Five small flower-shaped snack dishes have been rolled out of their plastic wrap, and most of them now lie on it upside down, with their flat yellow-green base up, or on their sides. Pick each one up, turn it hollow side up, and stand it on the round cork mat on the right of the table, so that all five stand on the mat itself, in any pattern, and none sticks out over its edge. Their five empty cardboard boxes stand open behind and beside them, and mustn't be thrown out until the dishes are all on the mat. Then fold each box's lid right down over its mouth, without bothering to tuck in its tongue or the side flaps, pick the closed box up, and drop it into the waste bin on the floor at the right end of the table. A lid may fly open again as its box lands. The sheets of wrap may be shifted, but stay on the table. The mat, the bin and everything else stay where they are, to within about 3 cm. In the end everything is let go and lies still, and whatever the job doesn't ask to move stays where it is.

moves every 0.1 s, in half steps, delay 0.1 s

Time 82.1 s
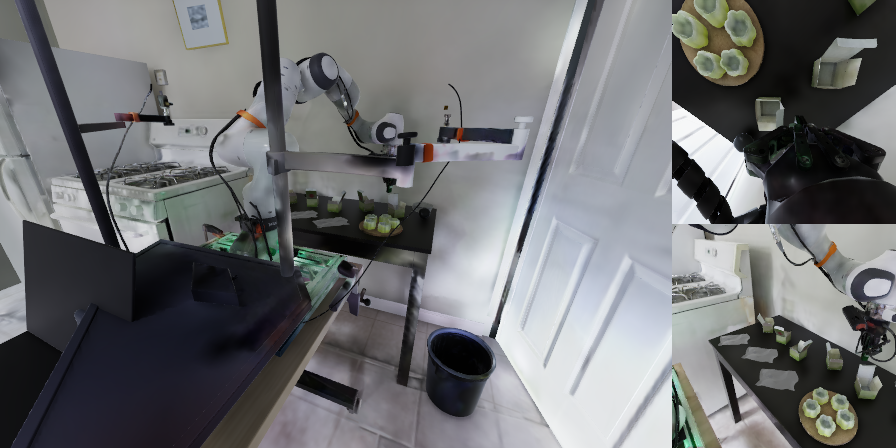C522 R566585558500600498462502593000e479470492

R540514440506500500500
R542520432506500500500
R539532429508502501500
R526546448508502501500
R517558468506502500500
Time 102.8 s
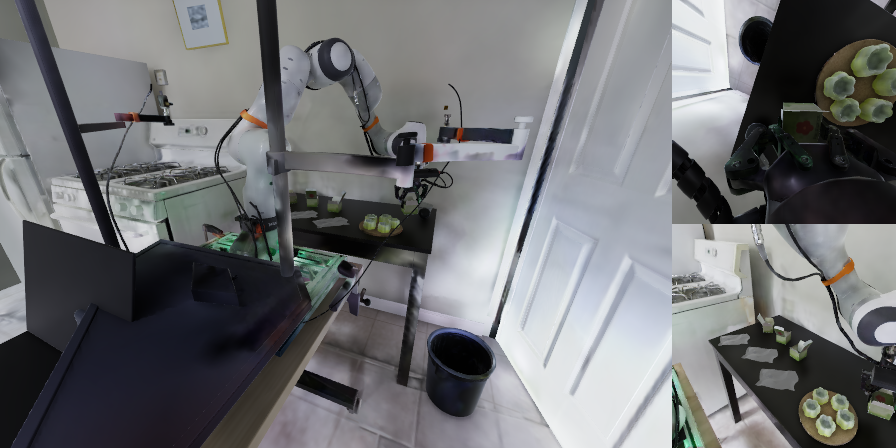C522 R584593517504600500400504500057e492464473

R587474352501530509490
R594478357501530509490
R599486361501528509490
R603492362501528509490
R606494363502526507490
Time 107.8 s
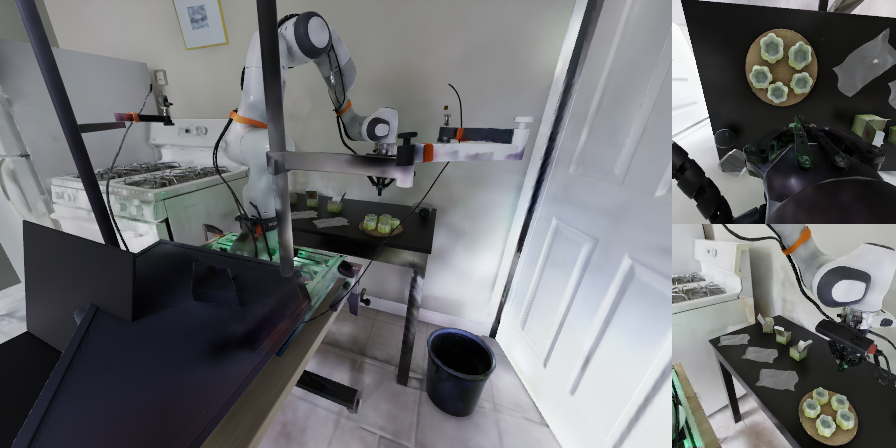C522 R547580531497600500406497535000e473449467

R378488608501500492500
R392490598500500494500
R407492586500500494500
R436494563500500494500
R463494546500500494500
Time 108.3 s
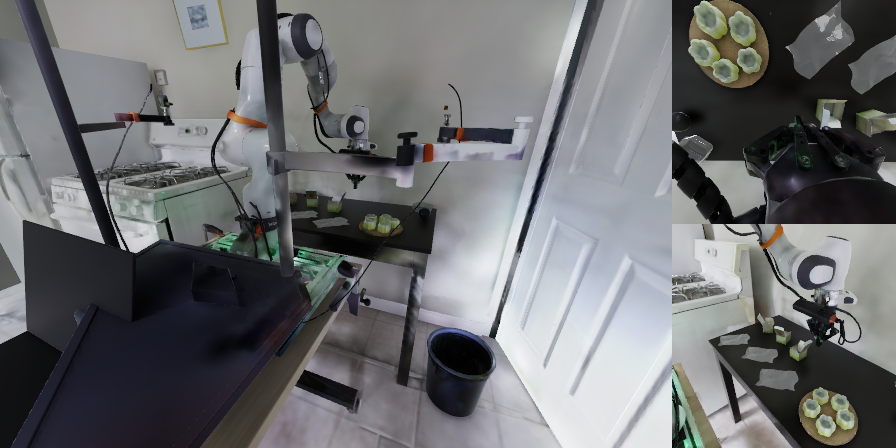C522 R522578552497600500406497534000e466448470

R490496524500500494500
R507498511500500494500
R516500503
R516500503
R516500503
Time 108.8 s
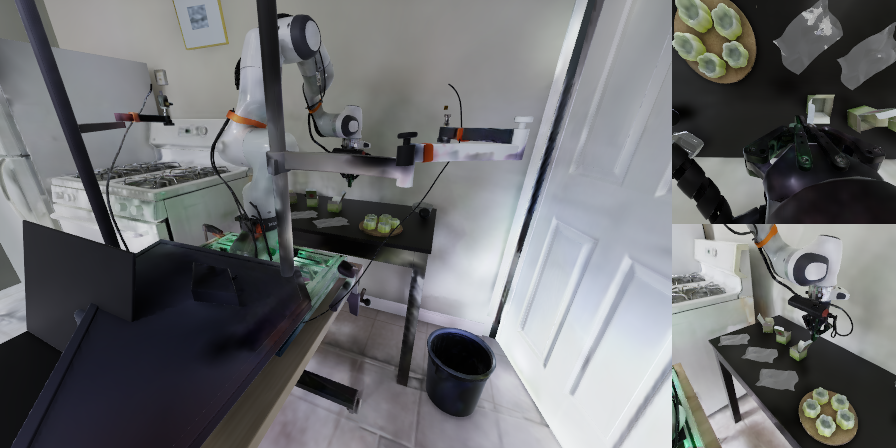C522 R517577556498600501406498534000e464448471

R516500503
R514500503
R509502503
R505504504
R503504503
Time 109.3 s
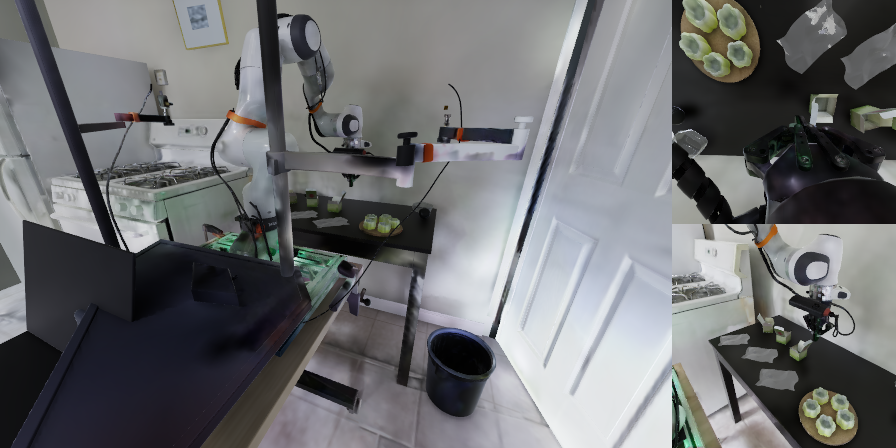C522 R519577556500600500406500534000e464448471

R501504503
R501506503
R500504500
hold
hold
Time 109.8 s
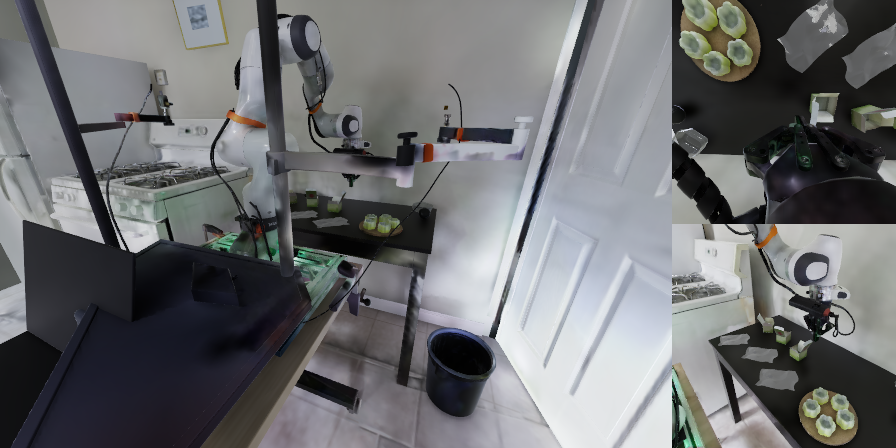C522 R519577557500600501406500534000e464448471

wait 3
R499516502
R499534502
R497560501
R493582502
R479576505
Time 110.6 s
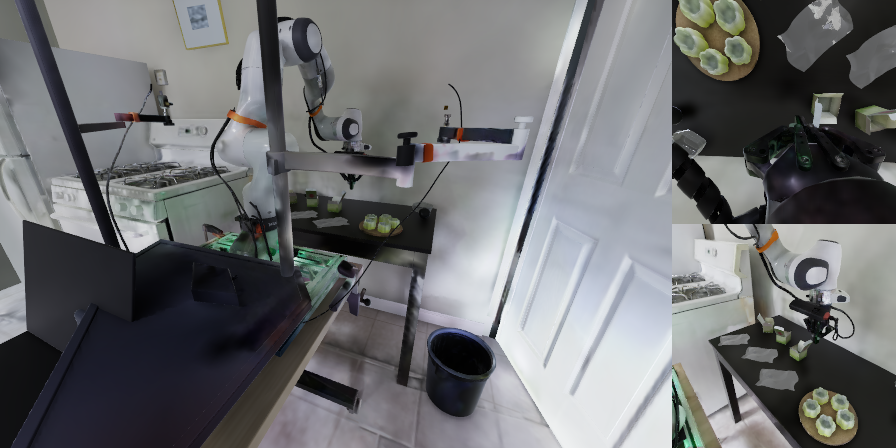C522 R520582557501600501406501534000e465450474

R465562509
R442528516
R423502522
R409490526
R403490524
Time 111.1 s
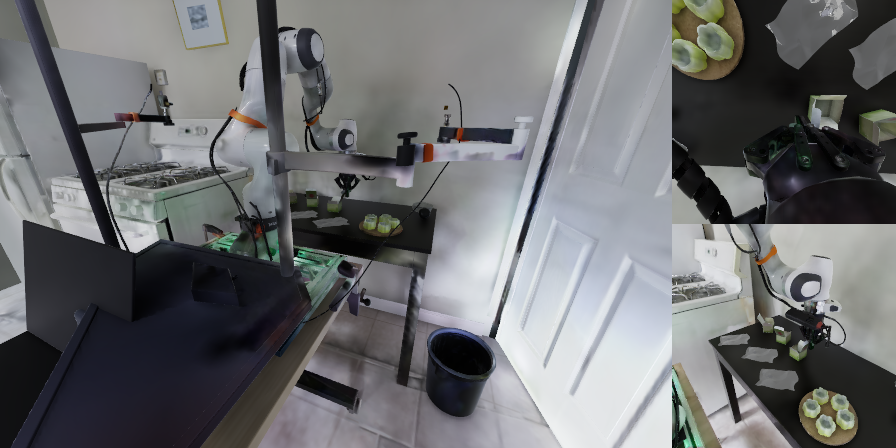C522 R513591560501600500406501534000e465453480

R410508516
R418526510
R443540499
R464552494
R482548492
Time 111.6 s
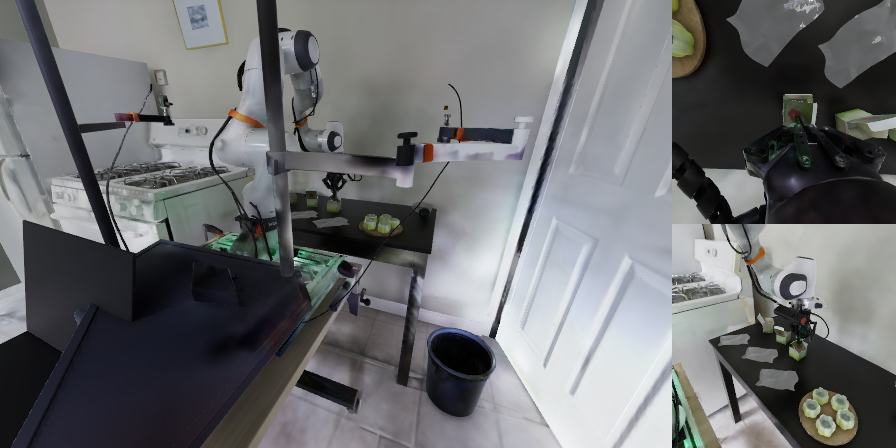C522 R498594566501600501406500534000e461454482

R491538490
R492528491
R494520494
R494520494
R492520493
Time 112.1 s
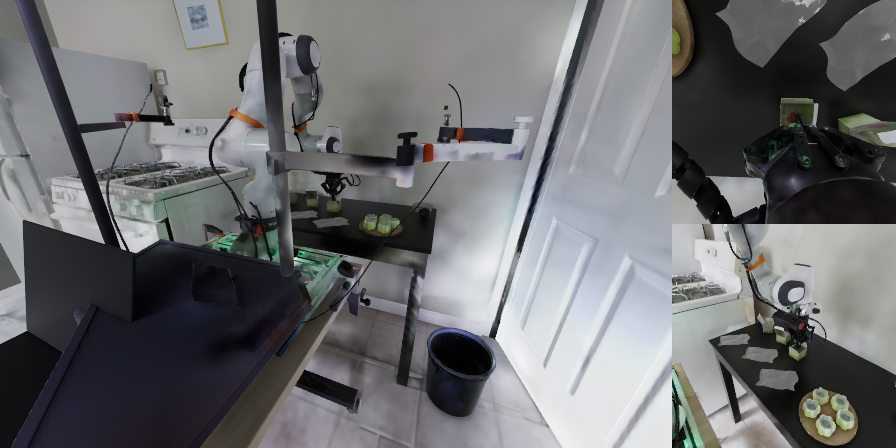C522 R497599566501600500406501534000e462456485

R499504491
R506488487
R506488487499500502540
R506488487499500502540
R504488489499500502540
R499490489499498502540
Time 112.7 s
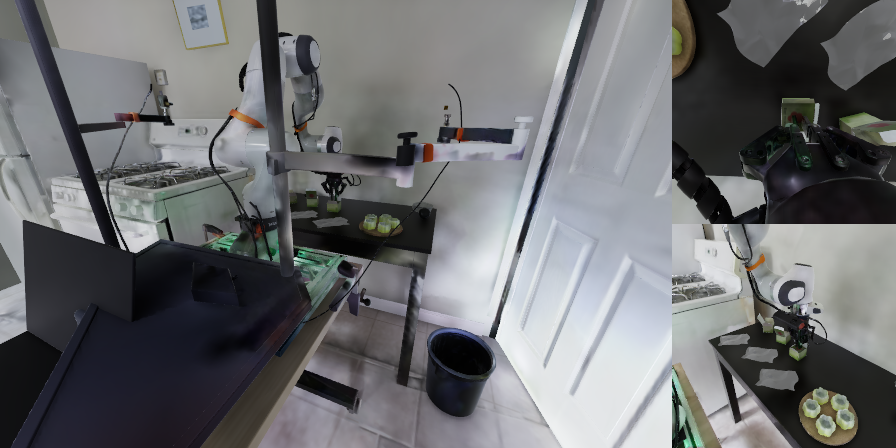C522 R498599565501600501406501534015e462456485

R499490489499498502540
R499490489499498502540
R498492489499498502540
R493494489499498504540
R491510489497498503532
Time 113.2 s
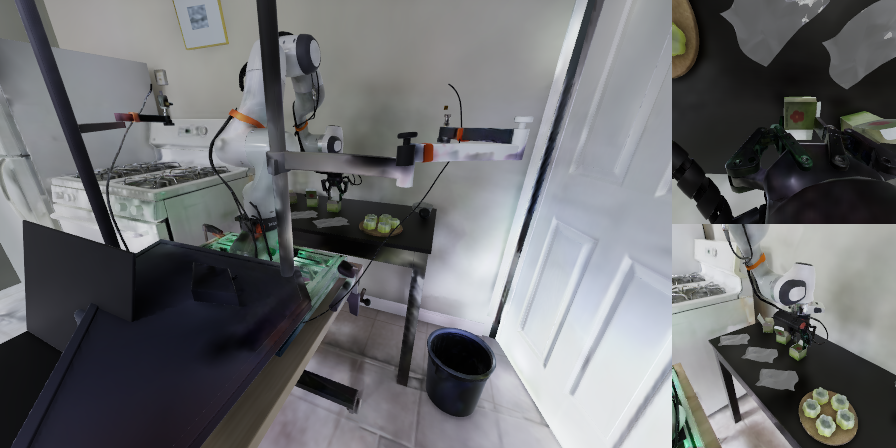C522 R499598565501600501406501535057e462455484

R492524491497498501523
R495542496499500502515
R498556499500500500507
R502558507
R504556512
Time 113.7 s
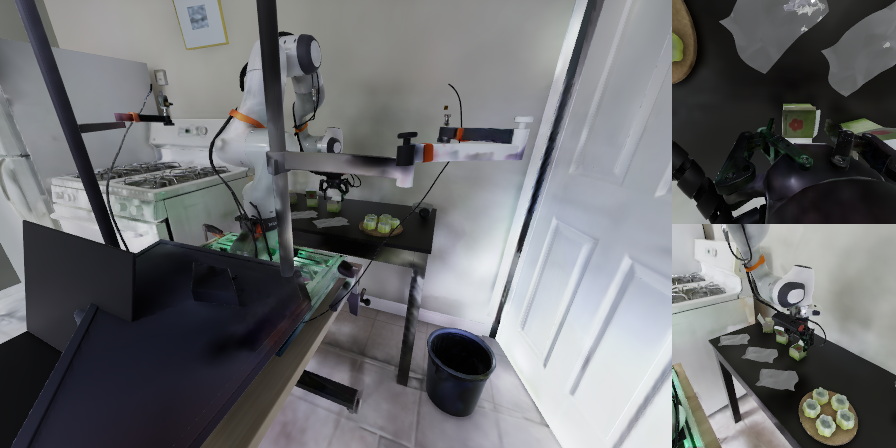C522 R498601562500600499406500534084e463456484

R506542515
R507528517
R507518517
R508514520
R508514520504500499460
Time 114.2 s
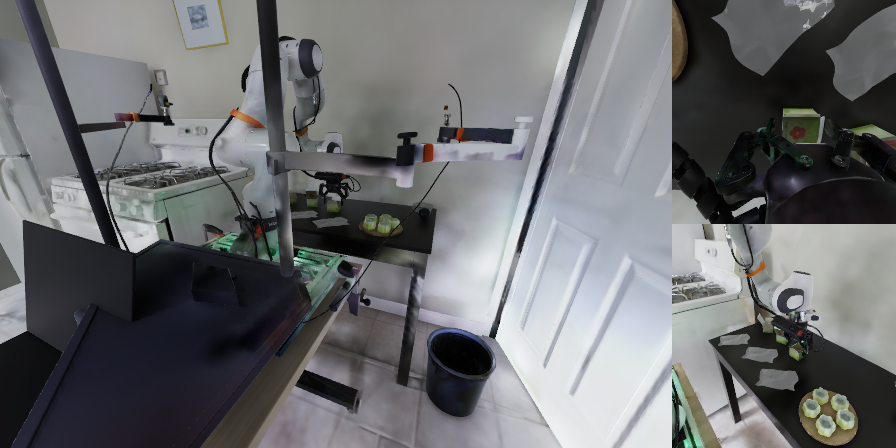C522 R497605562500600498406500534084e464458487

R508514520504500499460
R507514517503500499460
R504514514502502501460
R501510509502502501460
R498510506500500500460
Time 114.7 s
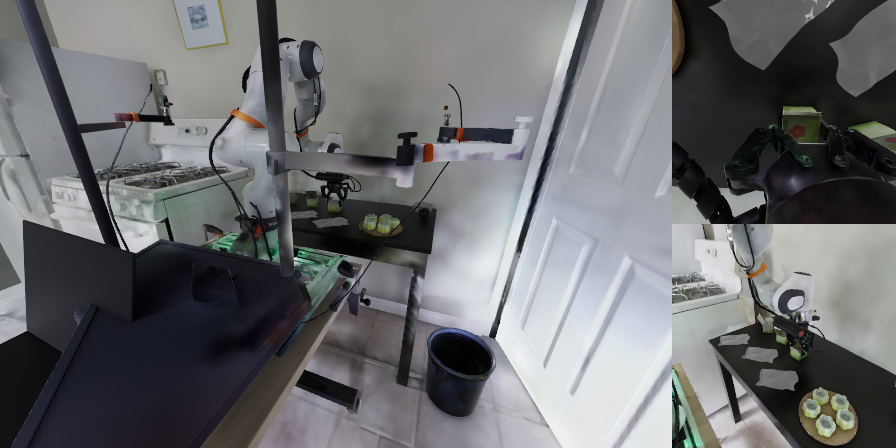C522 R498605564501600500406500534058e464458487

R497510503499500502460
R497510501499500502460
R497510501
R496510499
R496510499
R496490499
R496470499
R499446497
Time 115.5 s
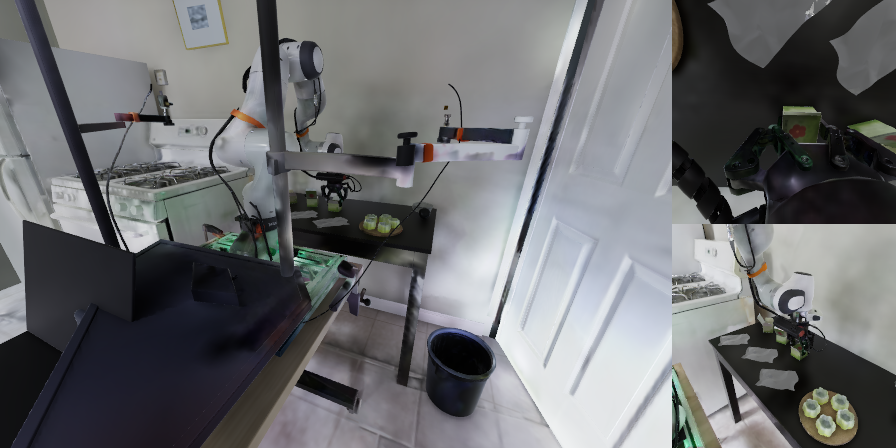C522 R499605564500600501406500534058e464458487

R498422495
R516414472497506501490
R534414450497512501490
R572426413495522502490
R599440380495530502490
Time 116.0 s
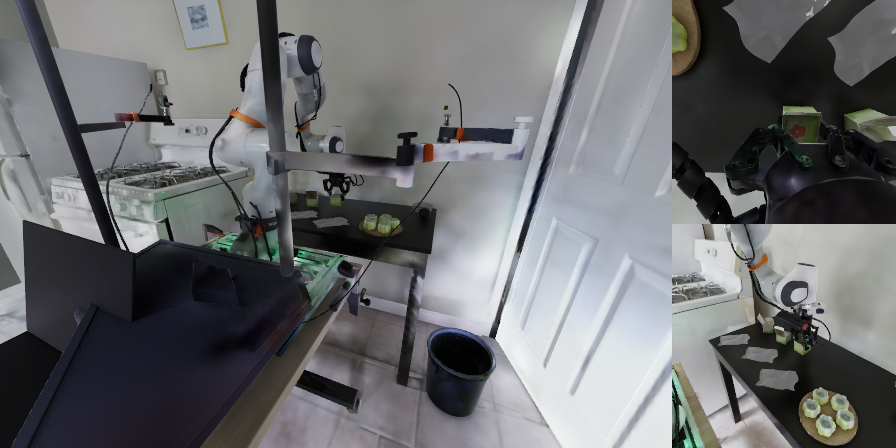C522 R503597565501600502407500536058e464455483

R620452355494536504490
R627460345496538505490
R627464345498538506490
R622468347498540506490
R618470352498540506490
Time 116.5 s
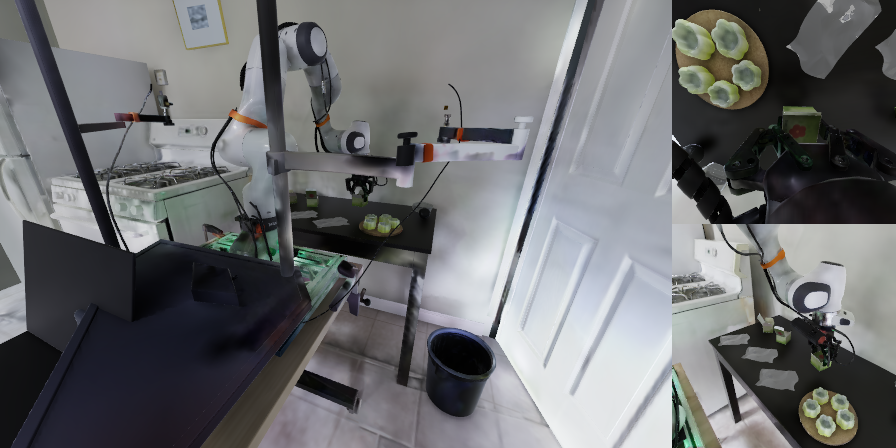C522 R531592542502600501418501557058e470452475

R617474356498540506490
R618476361500538506490
R622476366500538506490
R628478373500538506490
R635484377500538506490
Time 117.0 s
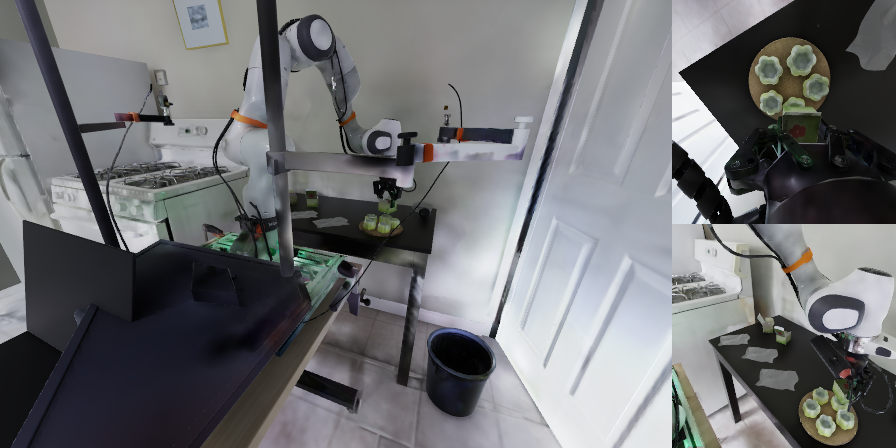C522 R559590515503600501435501576058e478452468

R638490381500538506490
R640494381498538506490
R644496382498536506490
R646496383500536506490
R647496386500534506490
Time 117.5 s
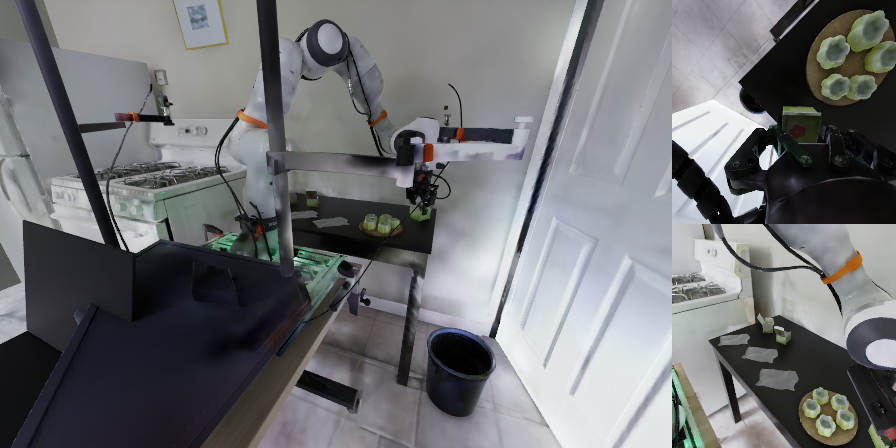C522 R586589490503600501456501590058e489458465

R652494385500534506490
R654494386500530506490
R655492388500528506490
R643492399500524506490
R632492410500518506490
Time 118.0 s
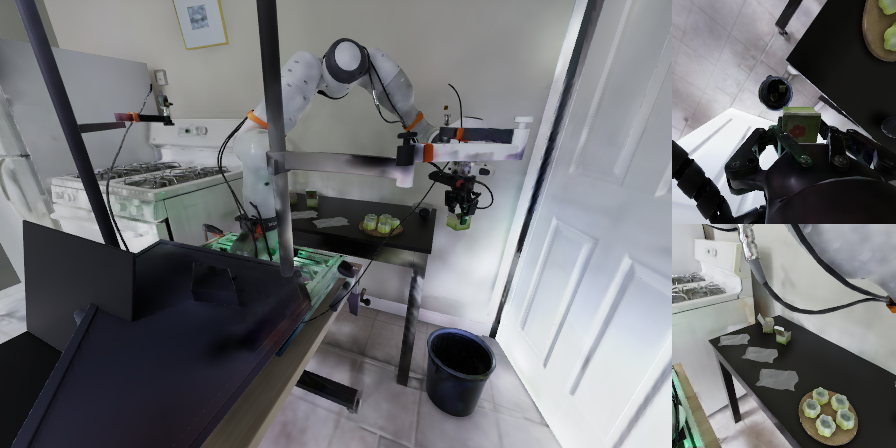C522 R614589466502600500476500597058e505471462

R602492436501512504490
R578490459499506504490
R546488484
R525484502
R509480510501500504522
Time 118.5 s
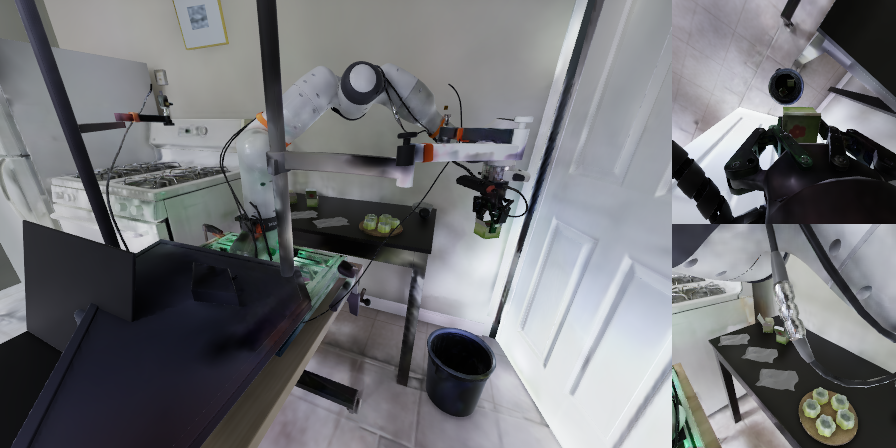C522 R630591453502600500482500598058e516484456

R501478509501502504522
R498478506501502504522
R495478502501502504515
R496480499501504504507
R496486499
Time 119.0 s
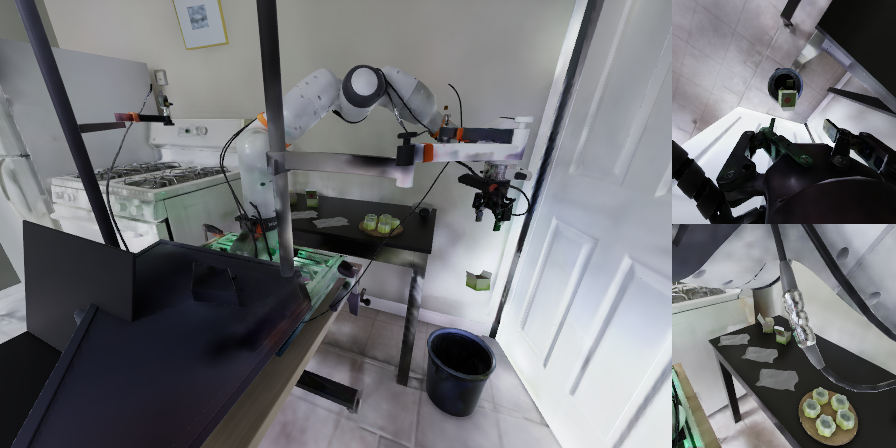C522 R632589454501600500481500598079e517486456

R498494499
hold
hold
hold
hold
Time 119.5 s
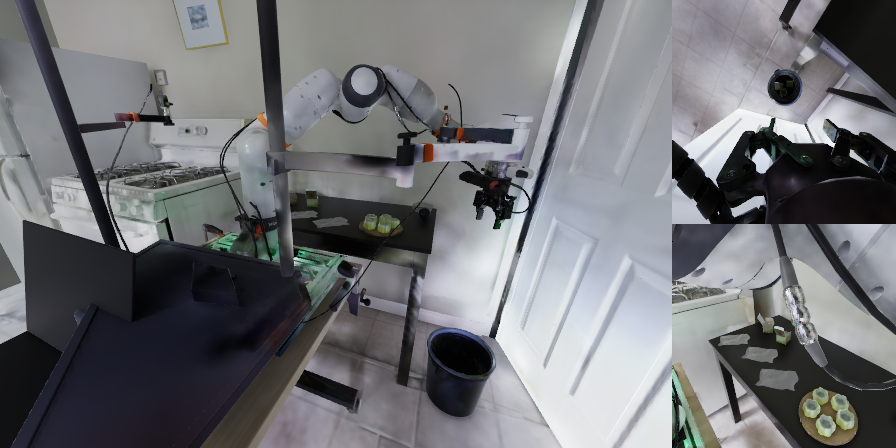C522 R631588454500600500483500598079e517486456

hold
hold
hold
hold
hold
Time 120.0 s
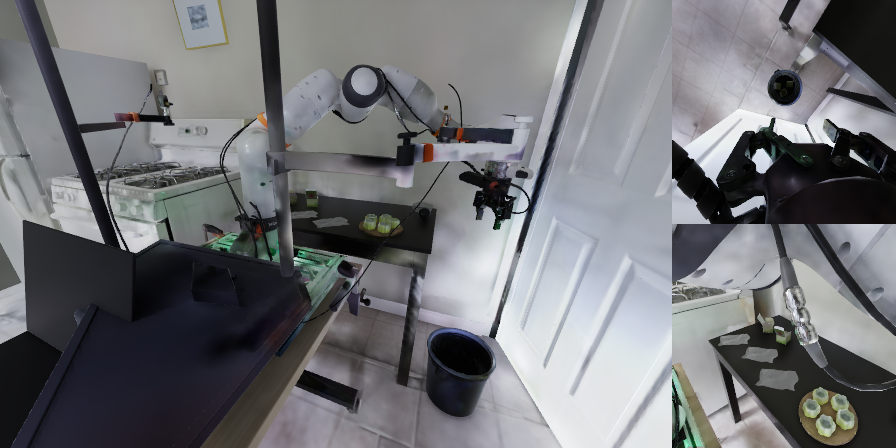C522 R631588454499600500483500599079e517486456

hold
R483498511501498498460
R469496521501498498460
R432494544501500498460
R398490564501502498460
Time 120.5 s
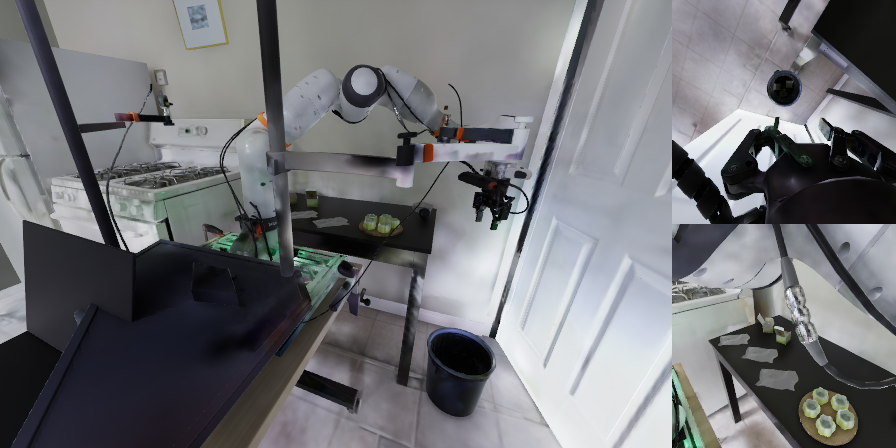C522 R631588455499600500482499598067e516486456

R358482587501504498460
R326478599501504498460
R306474603501506498460
R295474599499506497468
R289474592499506497477
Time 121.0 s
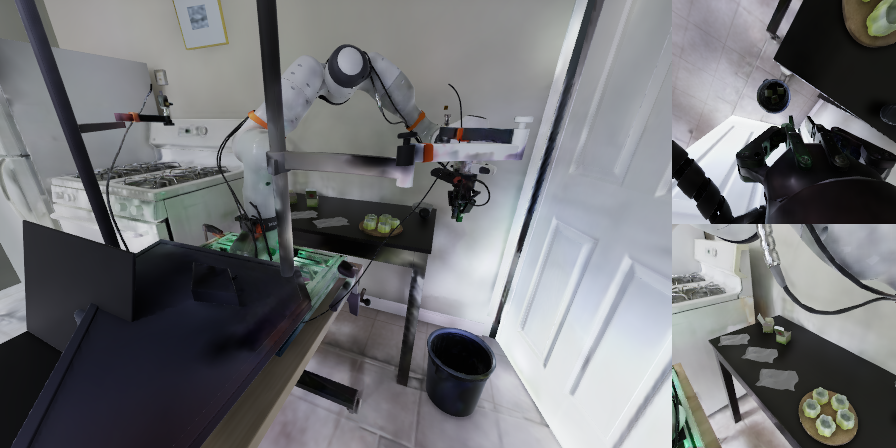C522 R610588474499600500485499599019e503471466

R289476590499504497485
R292476589501504496494
R296478589501504496500
R299478587501504496500
R303478587502504494500
